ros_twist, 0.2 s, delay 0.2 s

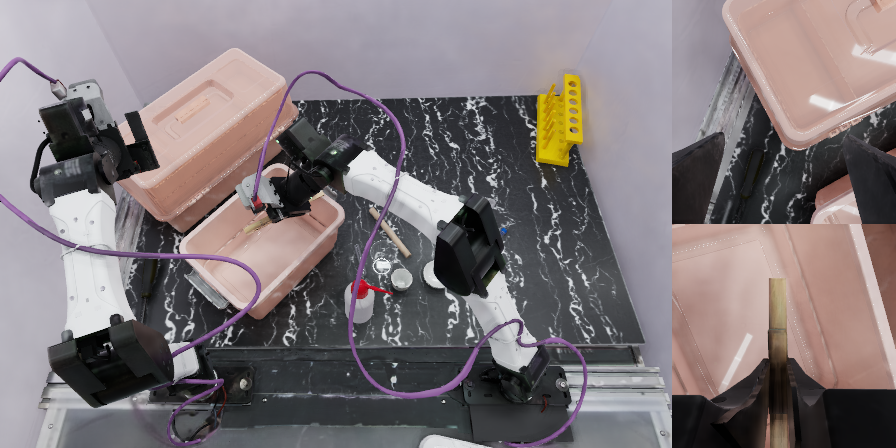R 297 166 163, -17 73 -66, 85 45 28, 12. L 335 428 297, 76 28 -59, 35 -94 0, 91. Camera -176 11 941, 50 3 -86, 1 -100 -3

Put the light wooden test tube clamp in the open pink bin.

right_twist: {linear: {x: 0.007, y: 0.061, z: -0.125}, angular: {x: 0.00, y: 0.03, z: 0.20}}
right_gripper: {position: 0.000}
left_twist: {linear: {x: 0.000, y: 0.000, z: 0.000}, angular: {x: 0.00, y: 0.00, z: 0.00}}
left_gripper: {position: 0.091}
